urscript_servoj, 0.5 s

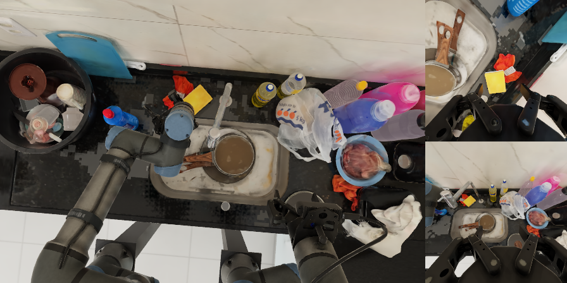R joints -72 -54 -111 -76 81 14, 375 -314 621, 51 -1 -86, 0 -100 1, 87. L joints -102 -113 -103 -38 98 -140, 621 15 301, 31 8 -95, 74 60 29, 88. Camera 456 -100 1331, 5 0 -100, 8 -100 0
servoj([-1.2611, -0.9343, -1.9357, -1.3328, 1.4131, 0.2512]) # right
rq_move(1) # right
servoj([-1.7888, -1.9644, -1.7896, -0.6681, 1.7137, -2.4443]) # left
rq_move(0) # left

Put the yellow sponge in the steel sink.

servoj([-1.8183, -2.1354, -1.7017, -0.5999, 1.7109, -2.6115]) # left
